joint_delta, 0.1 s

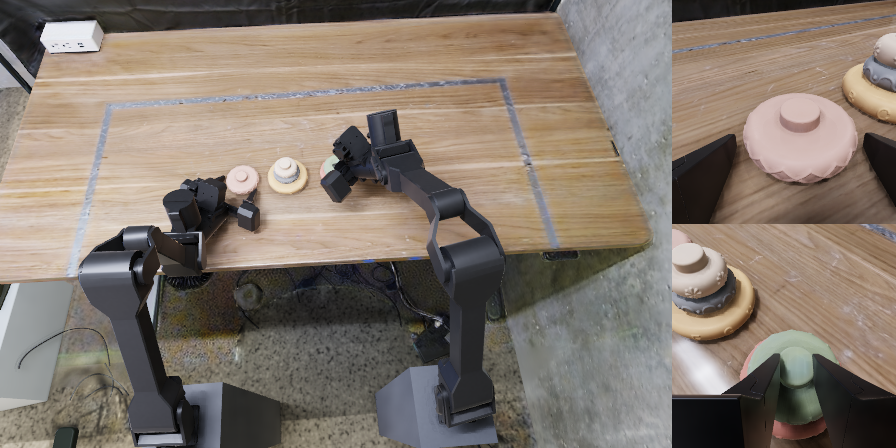R joints 11 123 81 -6 -25 -25, 512 -78 52, 52 53 -67, 71 -70 0, 18. L joints -2 129 49 60 24 9, 494 160 11, 84 -44 -32, -47 -88 0, 82. Camera -13 -38 848, 43 -2 -90, -7 -100 -1

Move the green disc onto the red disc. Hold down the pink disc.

R500506498505500498496 L512457437517500502501
